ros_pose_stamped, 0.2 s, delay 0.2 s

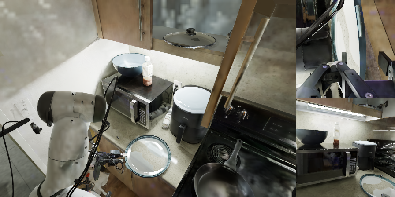R 355 78 17, 66 -70 -27, -19 20 -96, 55. Camera -5 -322 883, 68 42 -61, 53 -85 0
pose: {position: {x: 0.3551, y: 0.0783, z: 0.0174}, orientation: {x: -0.297, y: 0.741, z: -0.559, w: 0.224}}
gripper: {position: 0.0546}

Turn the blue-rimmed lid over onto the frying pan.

pose: {position: {x: 0.3644, y: 0.0666, z: 0.0135}, orientation: {x: -0.295, y: 0.742, z: -0.559, w: 0.224}}
gripper: {position: 0.0147}
